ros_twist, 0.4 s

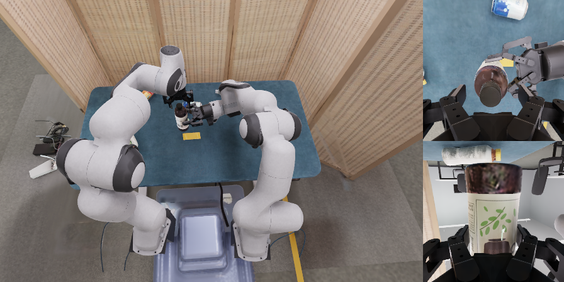R 496 131 207, -37 93 1, -93 -37 0, 61. L 498 137 311, 0 0 -100, 17 -99 0, 73. Camera -162 -34 1205, 47 1 -88, 5 -100 2

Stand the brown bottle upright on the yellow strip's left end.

right_twist: {linear: {x: 0.000, y: -0.002, z: 0.000}, angular: {x: 0.00, y: 0.00, z: 0.00}}
right_gripper: {position: 0.021}
left_twist: {linear: {x: 0.002, y: -0.001, z: -0.003}, angular: {x: 0.00, y: 0.00, z: 0.00}}
left_gripper: {position: 0.069}
